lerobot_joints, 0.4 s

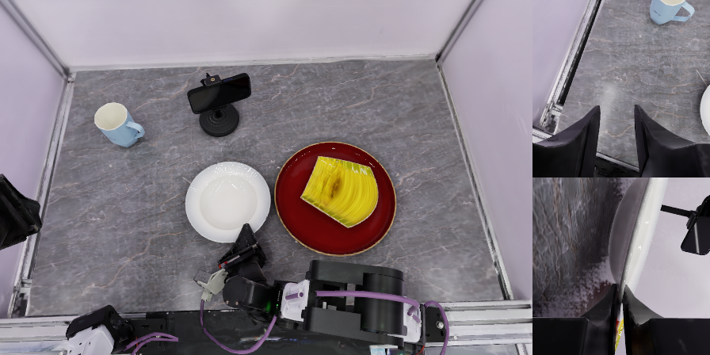R joints 78 117 37 50 50 -71, 222 28 33, 86 38 -34, 28 20 94, 5. L joints 21 47 73 -61 0 0, 202 381 305, 76 29 -59, 35 -94 -1, 33. Camera 11 -26 848, 39 0 -92, -3 -100 -1
{"right_j1.pos": 77.7, "right_j2.pos": 117.4, "right_j3.pos": 37.4, "right_j4.pos": 49.5, "right_j5.pos": 50.4, "right_j6.pos": -70.7, "right_grip.pos": 6, "left_j1.pos": 20.8, "left_j2.pos": 47.2, "left_j3.pos": 72.9, "left_j4.pos": -61.0, "left_j5.pos": -0.4, "left_j6.pos": 0.2, "left_grip.pos": 38}

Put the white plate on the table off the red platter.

{"right_j1.pos": 78.2, "right_j2.pos": 117.6, "right_j3.pos": 37.6, "right_j4.pos": 52.3, "right_j5.pos": 46.2, "right_j6.pos": -71.8, "right_grip.pos": 0, "left_j1.pos": 20.8, "left_j2.pos": 47.2, "left_j3.pos": 72.9, "left_j4.pos": -61.0, "left_j5.pos": -0.4, "left_j6.pos": 0.2, "left_grip.pos": 38}
